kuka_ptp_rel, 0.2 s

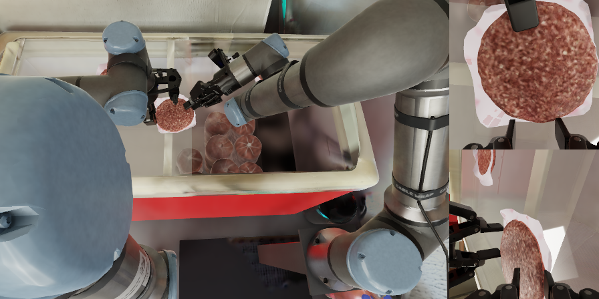R joints -62 -132 -114 -9 147 18, 471 56 7, -26 81 -52, 17 -49 -86, 26. L joints -90 -103 -127 -40 90 86, 450 170 3, 0 0 -100, -100 -7 0, 45. Camera 56 41 722, 35 -10 -93, -10 -99 7

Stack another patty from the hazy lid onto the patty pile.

R: PTP_REL {A1 0.34, A2 -1.73, A3 0.68, A4 4.62, A5 3.35, A6 3.49}
R: GRIP(26.0)
L: GRIP(43.8)
